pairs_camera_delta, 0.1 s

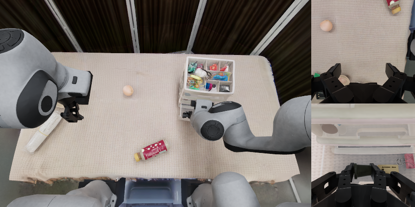R 195 54 856, 4 -10 99, 99 11 -3, 31. L -258 6 590, 1 35 94, -1 94 -35, 85. Camera 860, -1 -36 -93

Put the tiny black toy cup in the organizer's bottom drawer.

R: position x=+1 y=-6 z=+10 rotation rx=+0.0 ry=+0.7 rz=-1.1 grip=-31
